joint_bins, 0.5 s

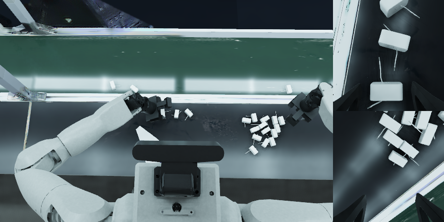R joints -42 -85 66 101 17 26 66, 446 -511 128, -4 3 -100, 72 69 0, 60. L joints 31 46 -63 -102 14 35 42, 468 63 25, 7 -55 -83, -99 -13 1, 61. Camera 43 16 1327, 31 2 -95, 3 -100 -1

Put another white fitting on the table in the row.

128 128 128 128 128 128 128 172 111 142 164 113 161 144 102 174
